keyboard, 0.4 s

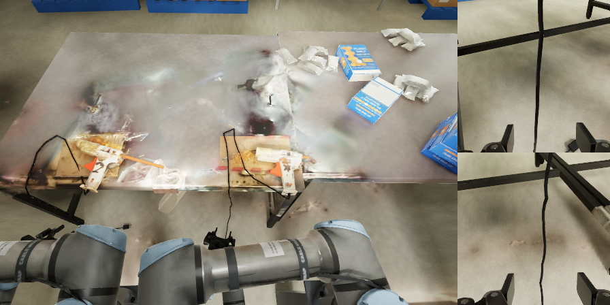R -14 1121 229, 21 59 78, 96 0 -27, 66. L -763 1126 237, 37 50 79, 90 1 -43, 65. Camera 1423, 1 86 51, 100 -1 0

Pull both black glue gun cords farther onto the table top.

R> d7 f5 w20 x1 L> d2 f8 w10 x6
